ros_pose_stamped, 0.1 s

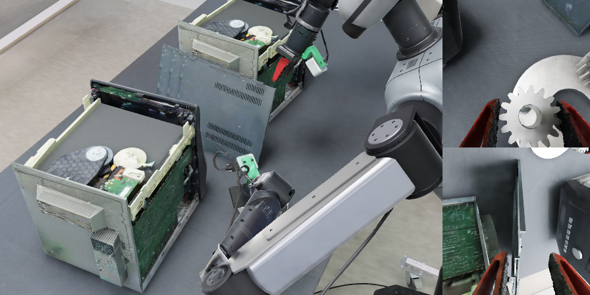R 347 -113 275, 29 30 -91, 11 93 34, 32. L 330 110 59, 50 -46 -73, -68 -73 0, 42. Camera -18 904 1015, 34 -65 -68, -89 -46 0
right_pose: {position: {x: 0.3470, y: -0.1126, z: 0.2750}, orientation: {x: 0.079, y: 0.974, z: 0.164, w: 0.138}}
right_gripper: {position: 0.0320}
left_pose: {position: {x: 0.3305, y: 0.1097, z: 0.0593}, orientation: {x: 0.866, y: -0.342, z: 0.340, w: 0.134}}
left_gripper: {position: 0.0419}

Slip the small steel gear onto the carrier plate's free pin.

right_pose: {position: {x: 0.3470, y: -0.1126, z: 0.2749}, orientation: {x: 0.079, y: 0.974, z: 0.164, w: 0.138}}
right_gripper: {position: 0.0318}
left_pose: {position: {x: 0.3368, y: 0.1054, z: 0.0565}, orientation: {x: 0.867, y: -0.340, z: 0.339, w: 0.132}}
left_gripper: {position: 0.0000}
